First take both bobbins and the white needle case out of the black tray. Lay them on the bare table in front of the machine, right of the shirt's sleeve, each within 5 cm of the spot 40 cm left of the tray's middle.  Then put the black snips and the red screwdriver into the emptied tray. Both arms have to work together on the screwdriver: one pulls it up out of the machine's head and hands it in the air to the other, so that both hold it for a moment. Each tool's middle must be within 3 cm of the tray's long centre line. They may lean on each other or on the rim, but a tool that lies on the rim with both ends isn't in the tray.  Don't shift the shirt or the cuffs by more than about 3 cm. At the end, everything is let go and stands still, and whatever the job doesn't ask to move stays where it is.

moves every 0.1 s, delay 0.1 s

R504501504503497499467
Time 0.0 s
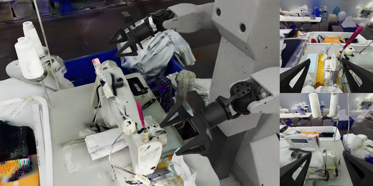C541 R472627460414536464462502592089e622616515 L516629352413538469466497594090e663615414

R509503508505494497467
R516505513510489496480
R515506514510490496500
R519509519513486495500
R523513521517481493500
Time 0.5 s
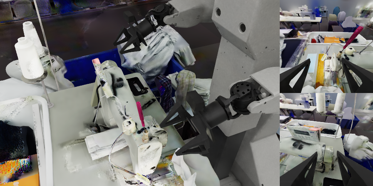C541 R477628463421544458450493586055e620613528 L516629352413538469466497594090e663615414

R528516525521476492500e475470586
R528522531525473491500e463462594
R530527530528470489500e452455598
R529533531531466488500e438449599
R529539533534463487500e424443599
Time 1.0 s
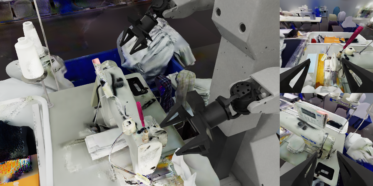C541 R485634470439562450427480565055e610604554 L516629352413538469466497594090e663615414

R527547535537460486500e407438596
R526555537540457485500e392434591
R524565538543454483500e378433581
R520573542546451483500e365434569
R514578546549449483500e357439554
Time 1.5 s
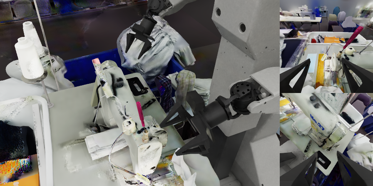C541 R491645472460577451410475536055e592595571 L516629352413538469466497594090e663615414

R510584551552447482500e355446538
R506586557554447483500e362455523
R500585563554448484500e372466508
R495578565552452486500e387474499
R494573565549455487500e401480492
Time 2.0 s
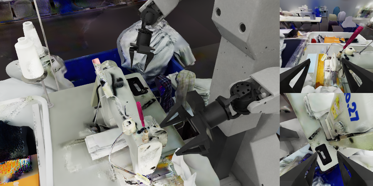C541 R497662472484592465402481494055e568589577 L516629352413538469466497594090e663615414

R491568563544462490500e419486490
R488562560538469492500e434490489
R486552554532476494500e449493490
R486542545525483496500e463497490
R486529533517490498500e475499492
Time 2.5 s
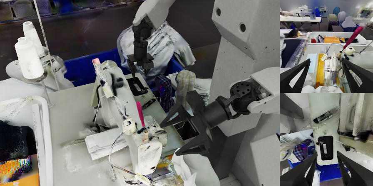C541 R498677481498599489407494465055e554588575 L516629352413538469466497594090e663615414

R488516517508496500500e487501494
R493504504
hold
R502500499
R502500499
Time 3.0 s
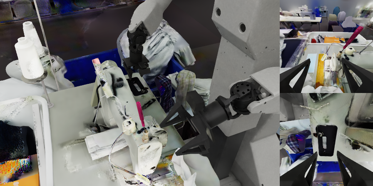C541 R494683488499600500409499458055e548587573 L516629352413538469466497594090e663615414

R503501499
R503501499
R502500499
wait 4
R502508503500499499474
R504516505501499499474
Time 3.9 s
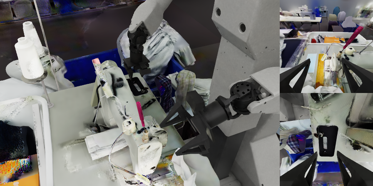C541 R494683488499600500409499458045e549588573 L516629352413538469466497594090e663615414

R503518505501499500485
R504518501
R502514499
R500511498
R500508499
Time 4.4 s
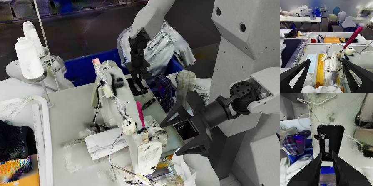C541 R495691490500600501410500457028e550590572 L516629352413538469466497594090e663615414

R500506499
R499504499
R499502499
hold
hold
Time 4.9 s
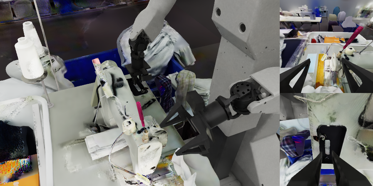C541 R496692490500600501410500457028e550591571 L516629352413538469466497594090e663615414

hold
R499505498
R499510498
R500509499
R500507498
R498506499
R498507500
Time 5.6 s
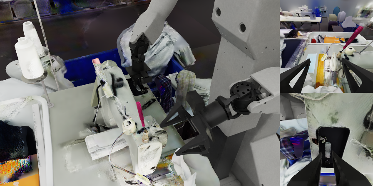C541 R496696490500600501410500457028e551593569 L516629352413538469466497594090e663615414

R499507500
R499507499
R499507499
R499504499499500500481
R499501499499500500481
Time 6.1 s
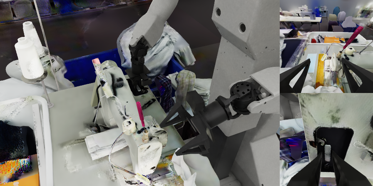C541 R496699490500600501410501457024e551594568 L516629352413538469466497594090e663615414

R497501499499500502490
R495500497499500503500
R496500497
R496500497
R496501498
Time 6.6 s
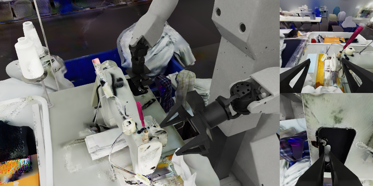C541 R496699490501600501410501457013e551594568 L516629352413538469466497594090e663615414

R498501499
R498500499
R498500499
R498500499
R498500499
R498500499
R498501499
R499489499
R499476499
R502455497500499500500
R503442498501497499500
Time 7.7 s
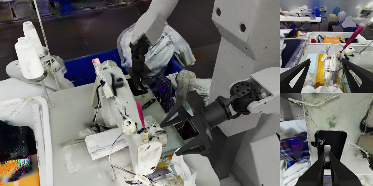C541 R496691487499600499410498456013e550593568 L516629352413538469466497594090e663615414

R512455476501495499500
R522476454501495499500
R529492434499495499500
R533495426497495498500
R530496430499496499500
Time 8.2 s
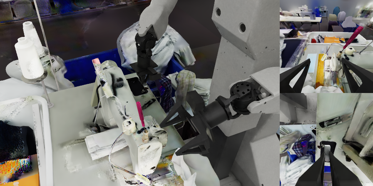C541 R506680467499600500414499449013e547596563 L516629352413538469466497594090e663615414

R526496433499496499500e504537451
R523495431499496499500e506536447
R526497430499496499500e505534443
R534499427500495497500e503531440
R532497423499495498500e503529436
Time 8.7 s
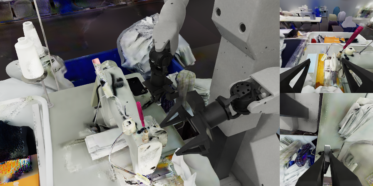C541 R519680437498600501418499443013e549611541 L516629352413538469466497594090e663615414

R529496423499497499500e504526433
R529496424e507522431
R529502427e513520432
R531509430e519517432
R524521451e524514449
